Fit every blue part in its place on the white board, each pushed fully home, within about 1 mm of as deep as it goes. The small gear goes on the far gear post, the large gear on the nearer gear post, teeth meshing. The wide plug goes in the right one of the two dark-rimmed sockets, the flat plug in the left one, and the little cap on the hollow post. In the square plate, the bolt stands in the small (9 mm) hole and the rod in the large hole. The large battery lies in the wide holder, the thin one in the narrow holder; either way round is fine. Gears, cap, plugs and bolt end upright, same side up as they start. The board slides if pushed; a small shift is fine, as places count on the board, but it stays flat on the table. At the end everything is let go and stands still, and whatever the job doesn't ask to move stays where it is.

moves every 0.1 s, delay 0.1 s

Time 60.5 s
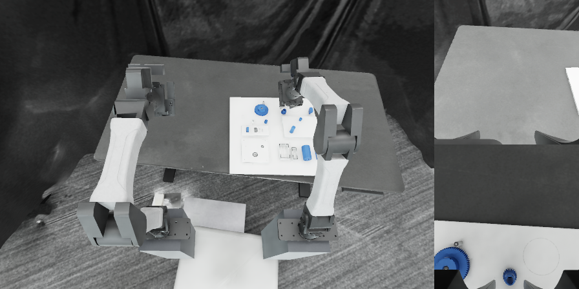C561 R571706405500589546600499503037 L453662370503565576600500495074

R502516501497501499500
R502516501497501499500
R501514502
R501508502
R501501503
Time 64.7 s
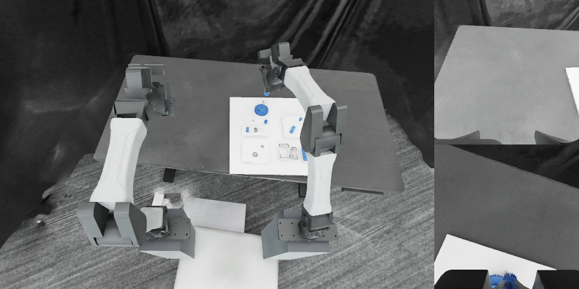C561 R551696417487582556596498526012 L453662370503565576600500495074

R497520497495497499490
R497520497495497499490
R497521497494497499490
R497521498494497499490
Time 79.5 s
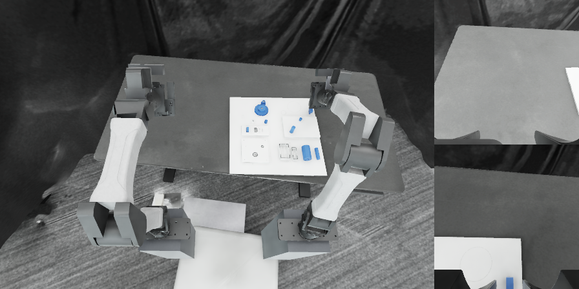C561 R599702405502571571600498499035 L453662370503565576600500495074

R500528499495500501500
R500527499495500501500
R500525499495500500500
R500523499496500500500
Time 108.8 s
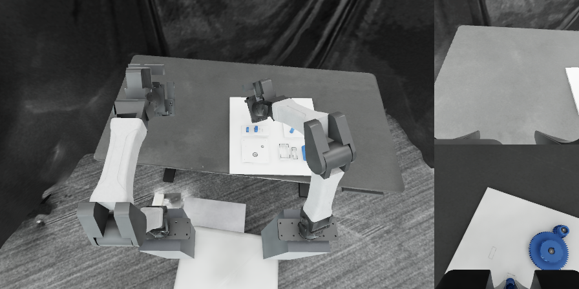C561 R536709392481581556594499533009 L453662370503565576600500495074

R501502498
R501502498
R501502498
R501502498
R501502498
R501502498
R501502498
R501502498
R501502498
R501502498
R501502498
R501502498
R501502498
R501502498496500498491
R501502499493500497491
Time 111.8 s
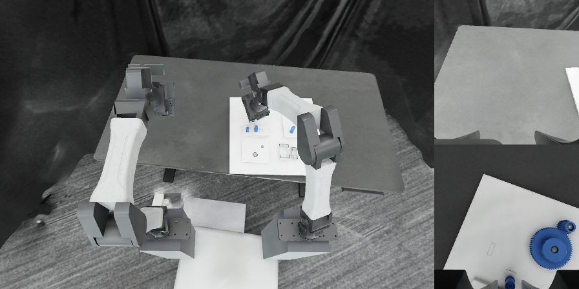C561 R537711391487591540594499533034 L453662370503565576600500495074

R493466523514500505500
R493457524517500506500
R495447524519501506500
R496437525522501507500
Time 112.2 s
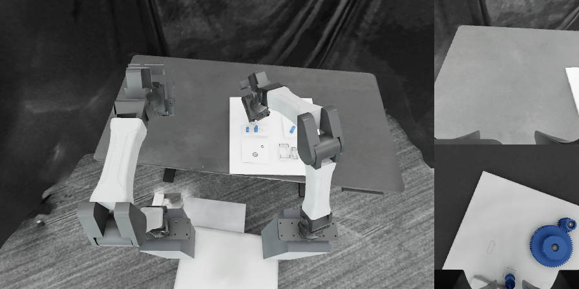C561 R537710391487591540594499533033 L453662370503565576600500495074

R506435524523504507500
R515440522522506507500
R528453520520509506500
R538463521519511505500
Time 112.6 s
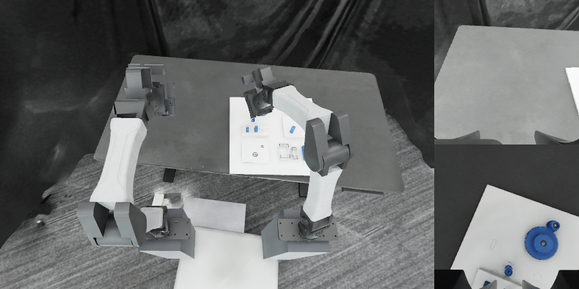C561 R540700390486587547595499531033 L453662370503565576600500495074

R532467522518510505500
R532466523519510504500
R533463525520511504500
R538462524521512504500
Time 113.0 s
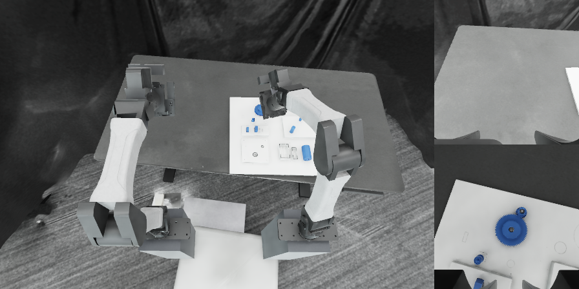C561 R552702388491587548598498521033 L453662370503565576600500495074

R527462526521509504500
R531463526521510503500
R533463526521510502500
R540464523520512502500
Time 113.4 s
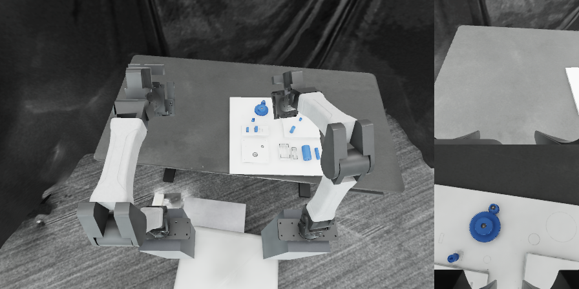C561 R563701388496586552599498511033 L453662370503565576600500495074

R531463524520509502500
R534463524520510501500
R535464523520510501500
R532465522520509501500
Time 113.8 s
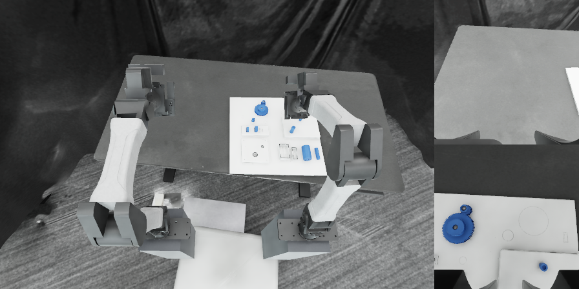C561 R574701388501584554600498501033 L453662370503565576600500495074

R533466522519509500500
R531468523519508500500
R522467524519506500500
R516471523517504500500
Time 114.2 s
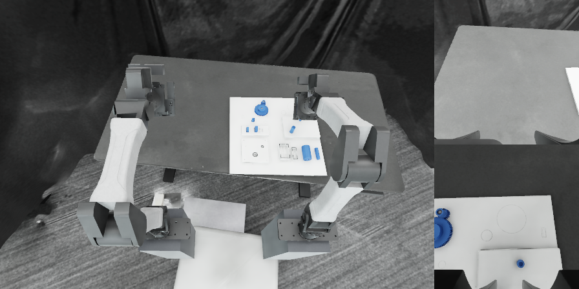C561 R583702387506584554600498492033 L453662370503565576600500495074

R511474523516503500500
R508478524515502500500
R506481523514501500500
R505484523512501500500
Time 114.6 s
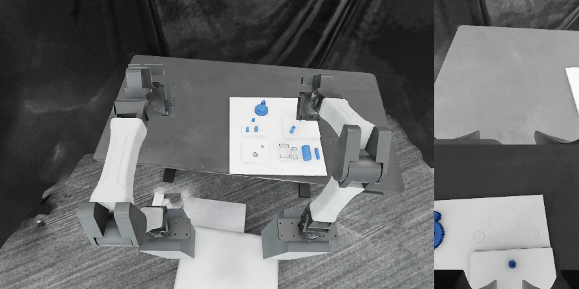C561 R585702387507583555600498491033 L453662370503565576600500495074

R505485522512501500500
R505488522511501500500
R505488523511501500500
R505488523512501500500
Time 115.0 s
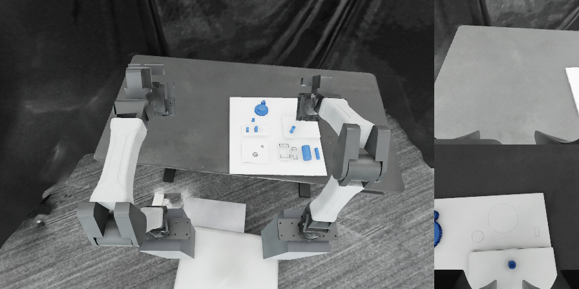C561 R585704387507584553600498491033 L453662370503565576600500495074

R505486523512501500500
R505484524513501500500
R505482524513501500500
R505482524513501499500
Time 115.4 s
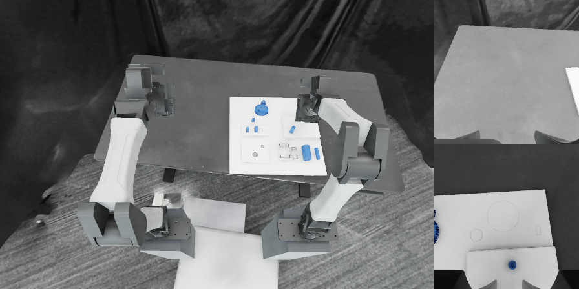C561 R585705387506585552600498491033 L453662370503565576600500495074

R505481524513501499500
R505480524513501499500
R505480524514501499500
R505480523513501499500
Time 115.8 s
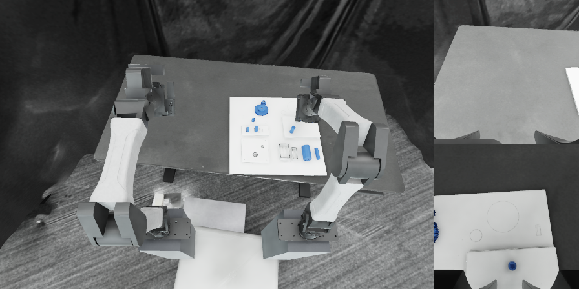C561 R585705387506585553600498491033 L453662370503565576600500495074

R504482520512501500500
R502484515509500500500
R501486511507500500500
R499489507505500500500
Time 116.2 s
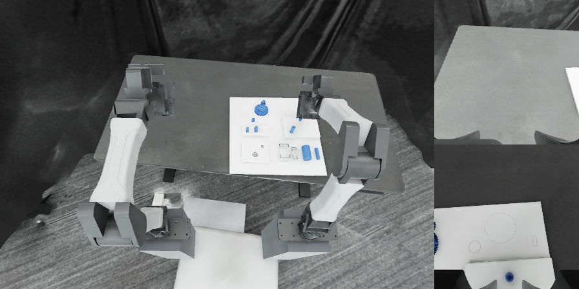C561 R586703392507581559599498490033 L453662370503565576600500495074

R499491504503500500500
R499493502
R499497500
hold
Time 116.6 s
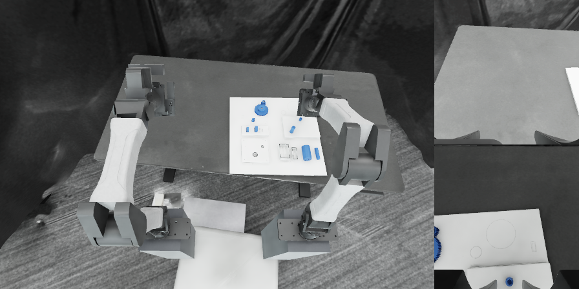C561 R586701393508579561599498490033 L453662370503565576600500495074

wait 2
R499503499
R500506499498500500500
R500512499497500501500
R500516499496500501500
R500517499495500501500
R500520499495500500500
R500523499494500500500
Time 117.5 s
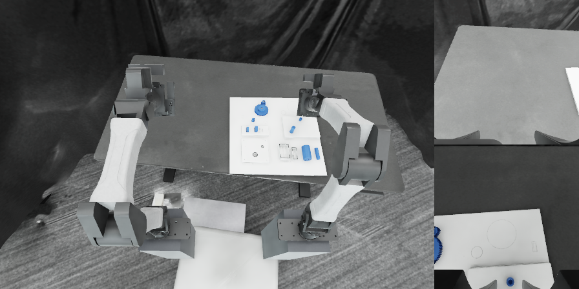C561 R586701393507579561599499490033 L453662370503565576600500495074

R500523498494500500500
R501524498494500500500
R501523499494500500500
R501521499494500500500
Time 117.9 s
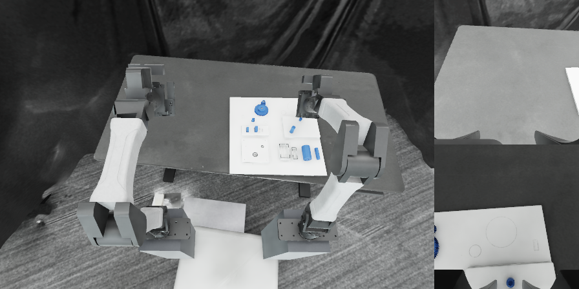C561 R586705393507581559599499490033 L453662370503565576600500495074

R500519500495500500500
R500516499496500500500
R501515499496500500500
R501514499496500500500
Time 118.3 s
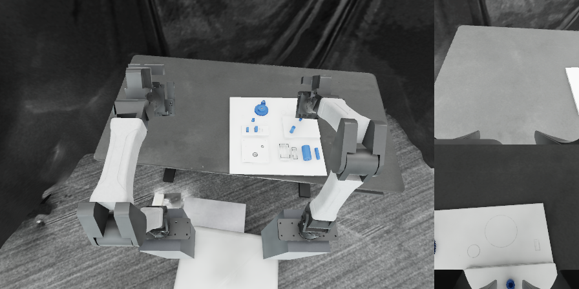C561 R586706393507581558599499490033 L453662370503565576600500495074

R501514499496500500500
R500514498496500500500
R500515498496500500500
R500514497496500500500
R501508498
R501502499
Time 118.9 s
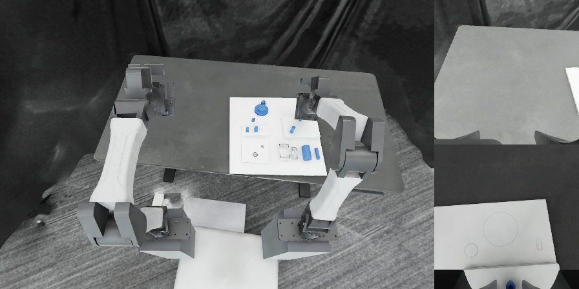C561 R586709393507583555599499490033 L453662370503565576600500495074

hold
hold
R500499500500500500467
R500499500500500500467
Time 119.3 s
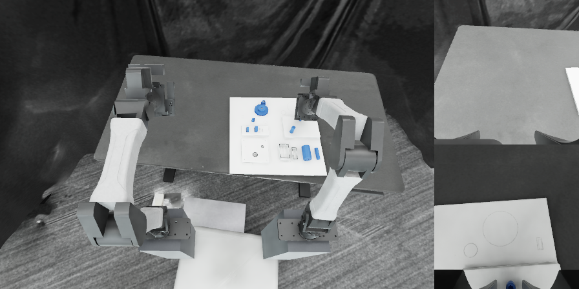C561 R586710393507583555599499490019 L453662370503565576600500495074

R500499499500500500481
R500500499500500500491
R500500499500500500491
R500500499500500500491
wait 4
R500495500501500500491
R500490500503500500491
R500476500506500499491
R500462500510500499491
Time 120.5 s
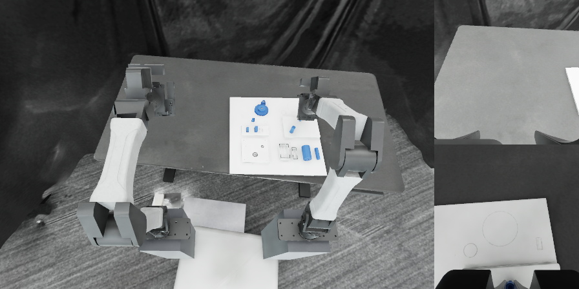C561 R586709393507583556599499490009 L453662370503565576600500495074

R498447499513499499491
R497441498515499499491
R489453491511497499491
R482468484507494499491
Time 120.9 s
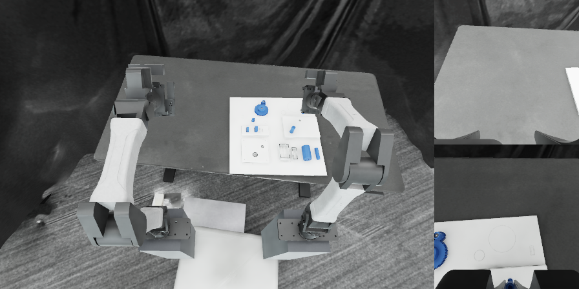C561 R586691394508573568599499490009 L453662370503565576600500495074

R472488475500491499491
R463500469496488499491
R468504473495490499491
R469504472495489499491
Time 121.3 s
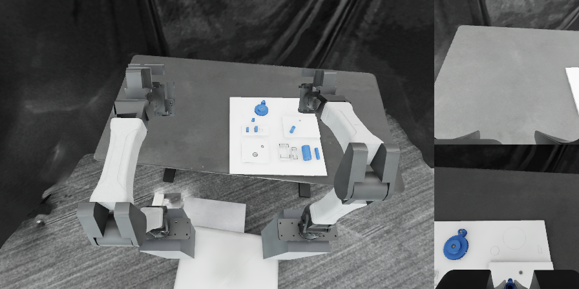C561 R576687388502572569600499499009 L453662370503565576600500495074

R469502471496489498491
R464502467496487498491
R473501474497490499491
R475502475497491499491
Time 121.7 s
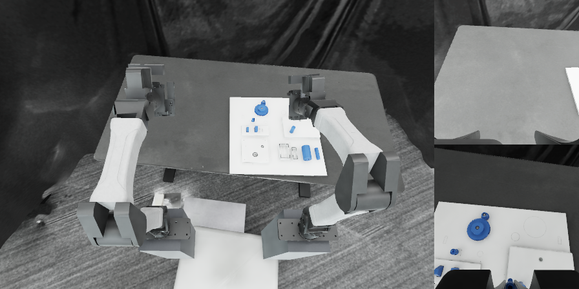C561 R565687381494574567599498511009 L453662370503565576600500495074

R473503474496490499491
R467504468495488498491
R474503474496490498491
R475503474496491498491
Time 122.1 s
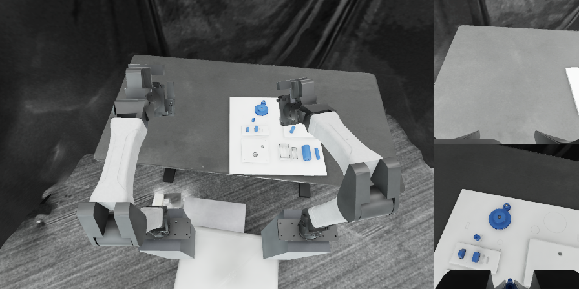C561 R555687374487576563598499522009 L453662370503565576600500495074

R475503473496491498491
R478504474496492499491
R477505474495491499491
R481506476495493499491
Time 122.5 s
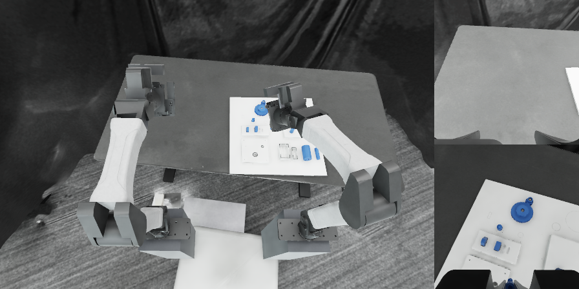C561 R548687369482578560595498530009 L453662370503565576600500495074

R485510480494495498491
R488512483494496498491
R496517489494499498491
R500521493493500497491
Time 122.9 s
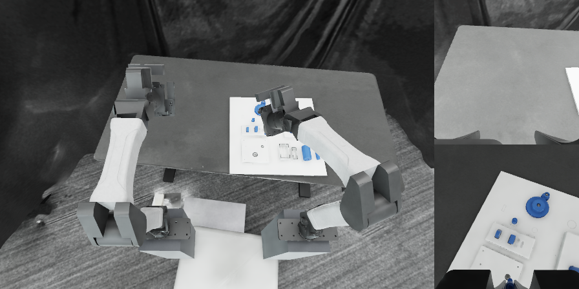C561 R543688365479580556593499537009 L453662370503565576600500495074

R501527494492501497491
R501531494491501496491
R501531494491501496491
R501528495492500496491
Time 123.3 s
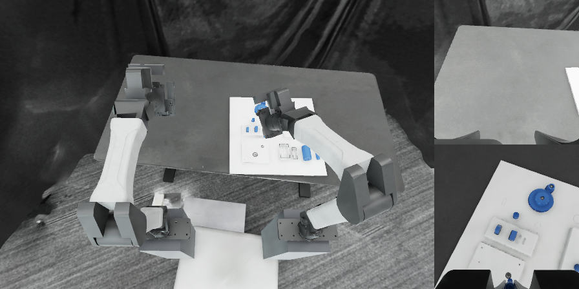C561 R543694364481585550593499536009 L453662370503565576600500495074

R501522495494500497491
R501519495495500498491
R501517496496500498491
R501518496495500498491
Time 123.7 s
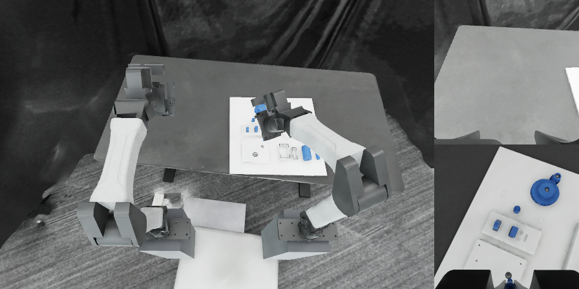C561 R544698364483587546593499536009 L453662370503565576600500495074

R501517496495500498491
R501516496496500498491
R500515497496500498491
R500513497497500498491
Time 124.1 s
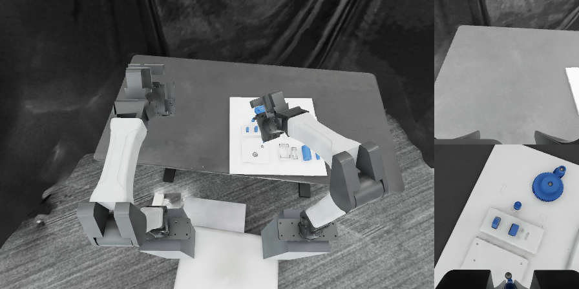C561 R544701363484589543593499536009 L453662370503565576600500495074

R500513497497500498491
R500510498
R500509498
R500508498
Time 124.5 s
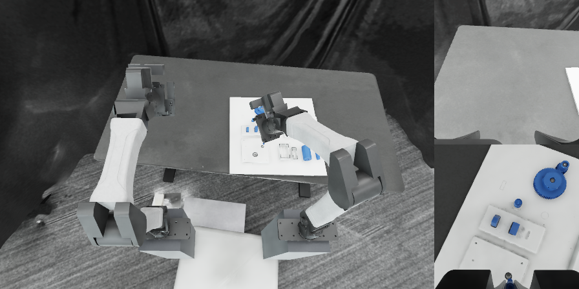C561 R544703363485590542593499536009 L453662370503565576600500495074

R500508498
R500507498
R500507498
R500507498
R500505499
R500503500
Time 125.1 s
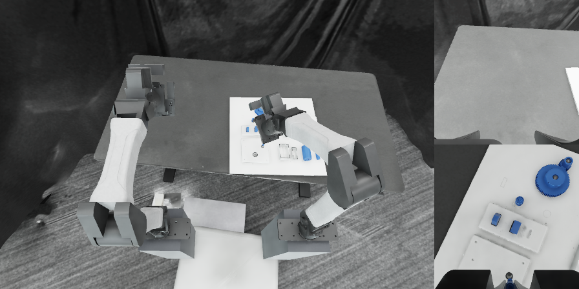C561 R544704362485590540593499537009 L453662370503565576600500495074

hold
hold
hold
hold
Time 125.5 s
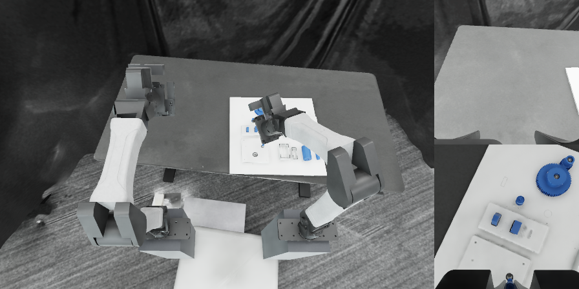C561 R544705363485590541593499537009 L453662370503565576600500495074

hold
R500503499499500500491
R499505499498500499491
R499507500
R499508500497500499491
R500506501
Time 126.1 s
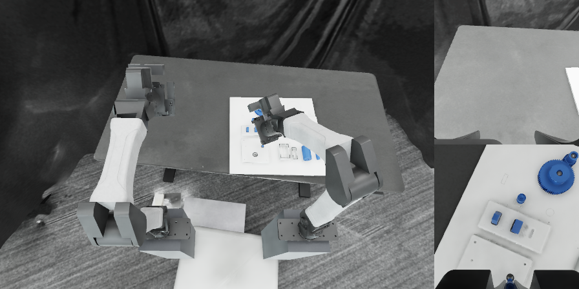C561 R543707362486591538593499537009 L453662370503565576600500495074

R500504501
R500503502499500500491
R500504502
R500504502
R500504502
R500504502
R500504502
R500504502
R500504502
R500504502
R500504502
R499501504500500500491
R499498506502500500491
R498498508
R498497510503500500491
R498497511504500500491
R498497512504500501491
R498497512504500501491
R498498512504500501491
R498500510503500500491
R498502508
R498503508502500500491
R498505506501500500491
R499507504500500500491
R499507503
R499507504
R499507503
R499507503
R499507503
R499507503
R499507503
R499507503
R499507503
R499503505501500500491
R499498507502500500491
R499497509503501500491
R499497512504501500491
R499496514505501500491
R499496515505501500491
R499497515505501500491
R499497515505501500491
R499499512504501500491
R499502510503500500491
R499503509
R499505507501500500491
R499507504
R499508503500500500491
R499508503
R499507503
R499507503
R499507503
R499507503
R499508503
R499507503
R499507503
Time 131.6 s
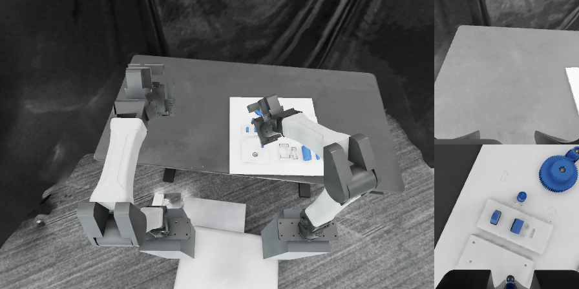C561 R543708362486591538593499536009 L453662370503565576600500495074

R499502506501500500492
R499497509503501500491
R499496512504501500491
R498496515505501500492
R498495517506501500492
R498495519507501500492
R498495517506501501491
R499493515506500501491
R499495512504500501491
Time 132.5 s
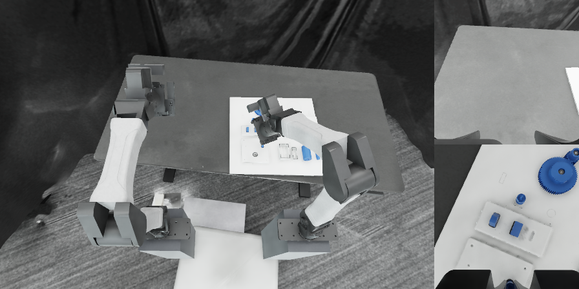C561 R543709363487591539593498536009 L453662370503565576600500495074

R498497509503500501491
R498499507
R498501504501499500491
R499503502500500500491
R499504500499500500491
R499504500
R500502500
R500502500
R500502500
R500502500
R500502500
R500502500
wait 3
R500502500503499501491
R500502499506499503491
R500502499508499504491
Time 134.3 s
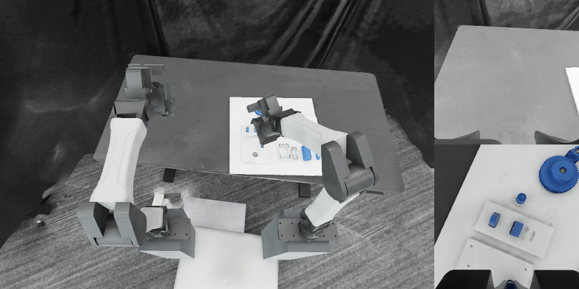C561 R543709363486591540593498536009 L453662370503565576600500495074

R501502499509500504491
R501502499509500504491
R501502499510500504491
R501502499510500504491
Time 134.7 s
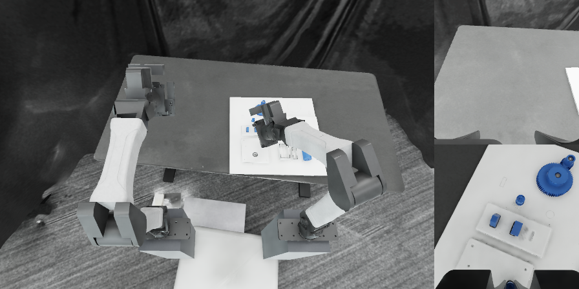C561 R543709363482585549593499536009 L453662370503565576600500495074

R501502498509500504491
R501501498506500503491
R501501499503500501491
R501501498
